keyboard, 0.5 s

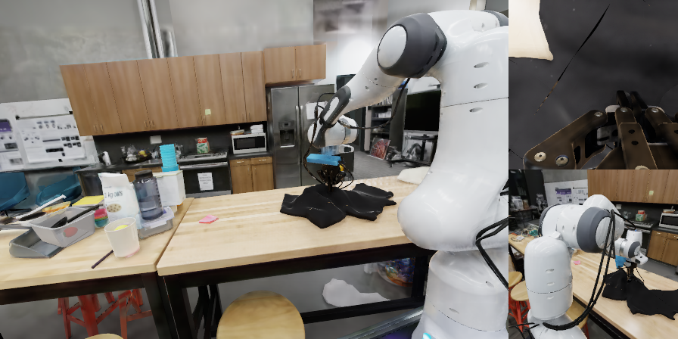R 319 349 878, 0 100 1, -66 -1 76, 9. Camera 451, -2 25 97, 100 9 0

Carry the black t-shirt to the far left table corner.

> a44 r44 w17 e4 j1 x9
